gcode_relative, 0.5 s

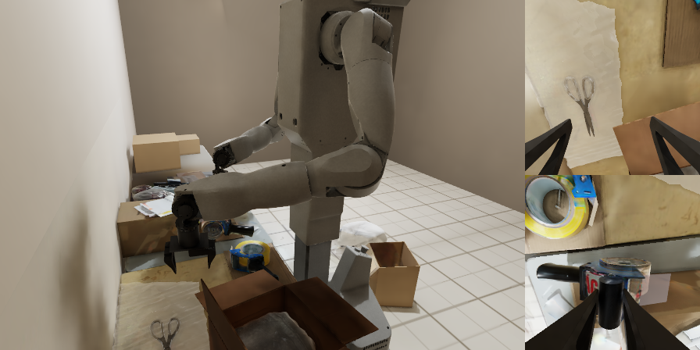R 382 -105 182, 12 17 -98, 98 -15 10, 29. L 548 251 192, -3 -10 -100, -98 17 1, 90. Base. Camera 638 1027 745, -34 -87 -34, -93 37 0

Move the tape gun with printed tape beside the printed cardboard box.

T1 G91 G1 X-56.3 Y-3.7 Z3.2 A0.0 B-0.5 C-1.9 S0.0
T2 G91 G1 X0.0 Y0.0 Z0.0 A0.0 B0.0 C0.0 S89.7
